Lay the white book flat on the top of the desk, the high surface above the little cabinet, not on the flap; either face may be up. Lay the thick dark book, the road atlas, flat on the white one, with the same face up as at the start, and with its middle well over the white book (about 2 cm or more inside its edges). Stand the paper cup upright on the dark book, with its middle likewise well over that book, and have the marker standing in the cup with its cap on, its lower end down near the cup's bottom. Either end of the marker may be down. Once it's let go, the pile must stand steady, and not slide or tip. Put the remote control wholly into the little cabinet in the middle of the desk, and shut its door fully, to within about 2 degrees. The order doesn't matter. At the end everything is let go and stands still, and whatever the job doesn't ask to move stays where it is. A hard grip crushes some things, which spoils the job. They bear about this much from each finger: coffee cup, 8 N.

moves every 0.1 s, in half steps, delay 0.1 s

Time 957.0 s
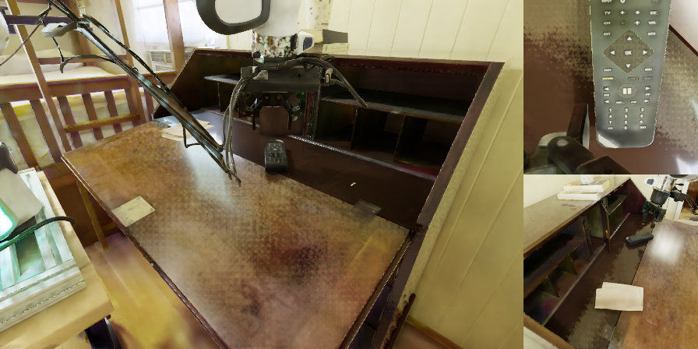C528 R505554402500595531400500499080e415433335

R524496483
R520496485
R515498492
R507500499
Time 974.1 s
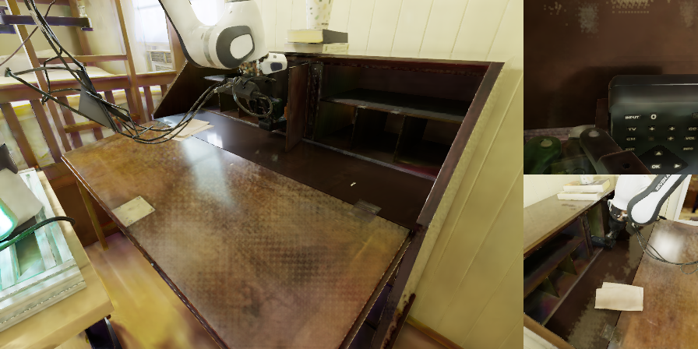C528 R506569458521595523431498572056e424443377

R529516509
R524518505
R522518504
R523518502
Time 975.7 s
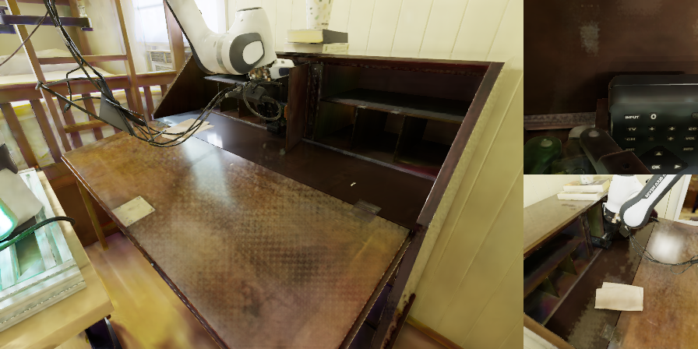C528 R511573461523595521432500573056e427448381

hold
R499502497500500500514
R499502497500500500512
R499502497500500500512
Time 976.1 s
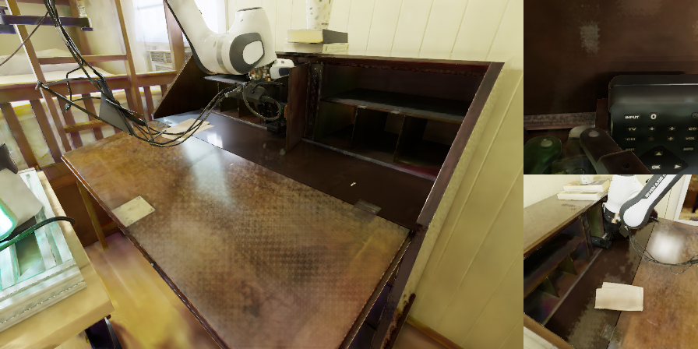C528 R511573460523595521432500573062e427448381

R498502499500500500506
R498498504
R498496504
R498494504
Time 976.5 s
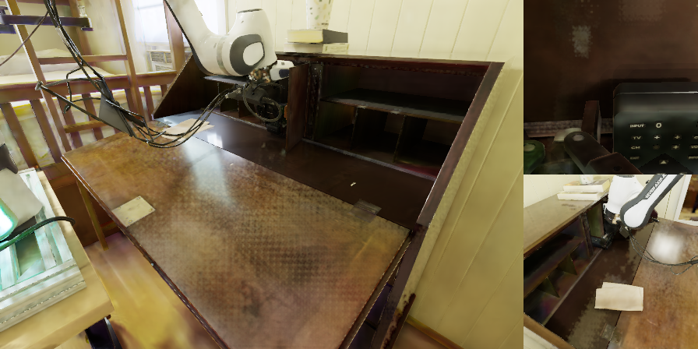C528 R511574460522595521432500573068e428448381

R499494502
R499496502
R500496500
hold
R482498482507500495500
R463500467512500488500
R442504446517500484500
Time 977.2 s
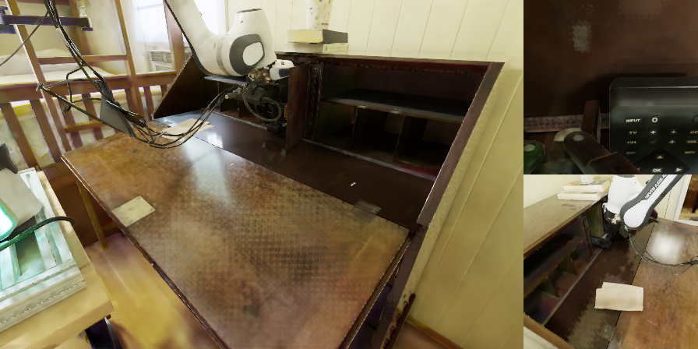C528 R511574461525594524432500573068e427447380

R426504427515500483500
R435498436511500487460
R451490454505500494460
R467482475502500496460
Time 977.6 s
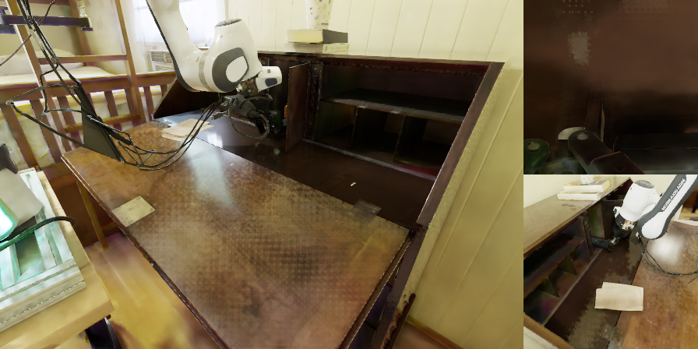C528 R504576453531590530431499573050e425444379

R480480486501500498465
R485484489501500498475
R488490488501500498484
R488494488500500500494
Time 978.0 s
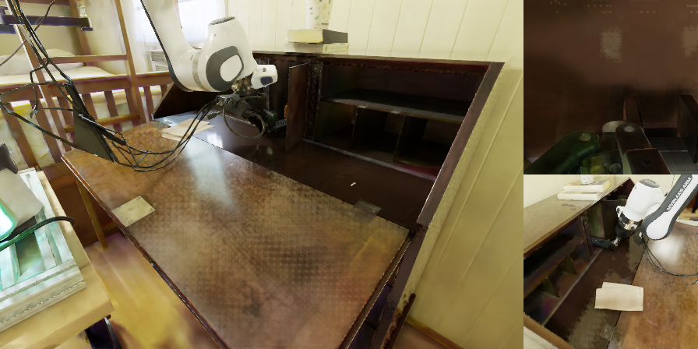C528 R503575453532590530431500573020e423442379

R491496491
R495498496
hold
hold
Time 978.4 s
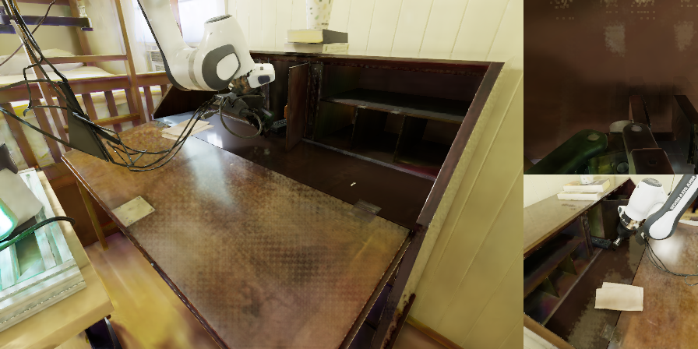C528 R501574451531590530431500573020e422441378

hold
R504502502
R504502502
R519500516505500494500
R535500533510500489500
R549502546513500486500
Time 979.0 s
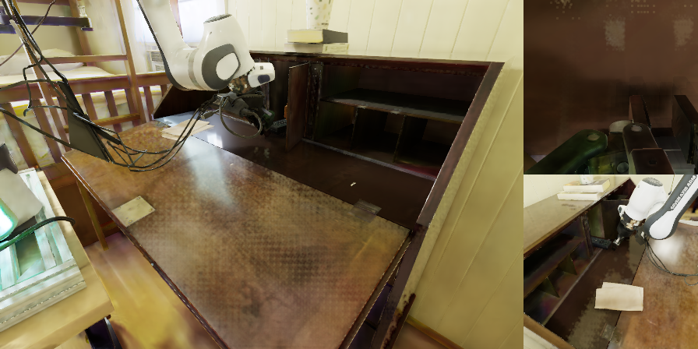C528 R503573452534589532431500573020e422442379

R556508558514500485500
R562514565515500483500
R567516568517500484500
R566518567516500485500
